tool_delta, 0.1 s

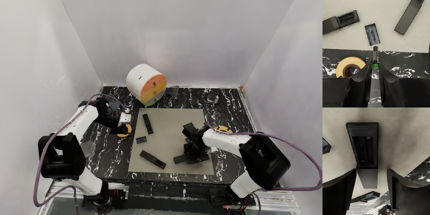R 133 798 271, 1 100 -2, 26 -3 -97, 56. L -213 679 376, 71 71 1, 0 1 -100, 9. Camera 817, -2 78 62, 100 3 0

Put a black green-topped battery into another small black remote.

R500495501503500500501 L500500500500500500491
